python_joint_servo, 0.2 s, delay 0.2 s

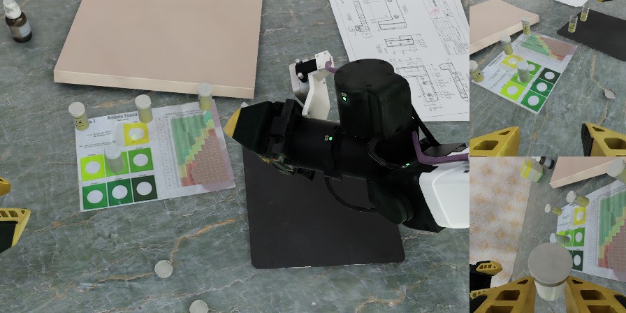R joints 34 88 37 28 -27 55, 301 -8 136, 42 83 -36, 21 -48 -85, 19. L joints 32 55 29 -47 61 70, 210 248 129, 52 -71 -46, -80 -60 3, 43. Camera -112 2 711, 55 -1 -83, 0 -100 1
right.servo_j([0.600, 1.541, 0.640, 0.489, -0.464, 0.959])
right.gripper.move(0.019)
left.servo_j([0.555, 0.968, 0.500, -0.817, 1.071, 1.220])
left.gripper.move(0.043)

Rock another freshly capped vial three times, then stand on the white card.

right.servo_j([0.591, 1.548, 0.641, 0.498, -0.476, 1.930])
right.gripper.move(0.000)
left.servo_j([0.590, 0.998, 0.469, -0.812, 1.050, 1.293])
